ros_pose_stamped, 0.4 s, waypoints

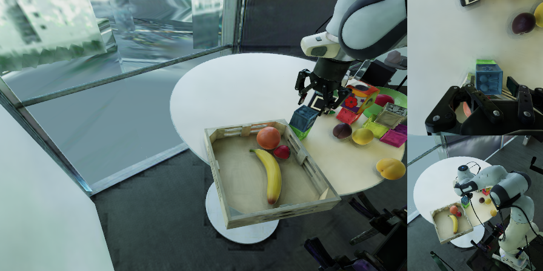R 548 -89 124, 1 -2 -100, -100 -7 -1, 65. Camera 315 453 503, 59 -37 -72, -53 -85 0
pose: {position: {x: 0.5476, y: -0.0889, z: 0.1243}, orientation: {x: 0.731, y: -0.682, z: 0.009, w: 0.003}}
gripper: {position: 0.0646}

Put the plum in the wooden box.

pose: {position: {x: 0.4906, y: -0.1791, z: 0.1278}, orientation: {x: 0.570, y: -0.821, z: -0.004, w: 0.003}}
gripper: {position: 0.0763}
